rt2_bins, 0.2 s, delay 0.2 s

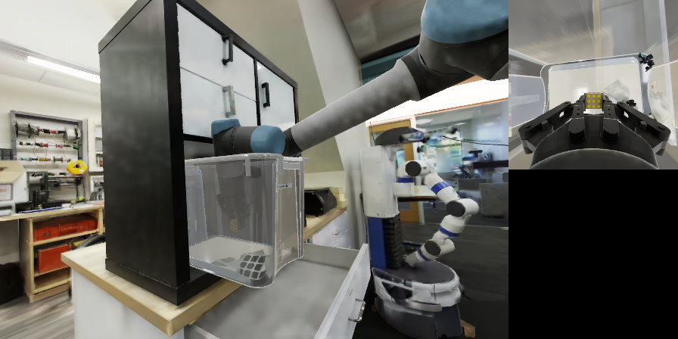R 799 38 148, 16 -28 -95, -98 9 -19, 27. Camera 398 527 281, 55 -83 4, -83 -55 -6

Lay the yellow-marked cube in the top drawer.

0 128 128 129 128 128 128 255
